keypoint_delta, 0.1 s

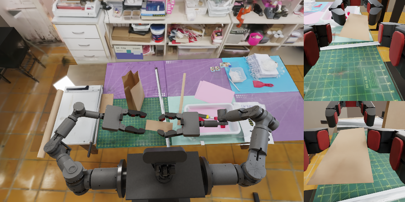R 26 1169 477, -98 17 7, 8 4 100, 54. L -87 1154 482, 95 30 -6, -8 4 -100, 106. Camera 1325, -2 86 50, 100 2 0

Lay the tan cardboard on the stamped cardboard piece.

R500500500501500510499500490 L535508496499502501499502501
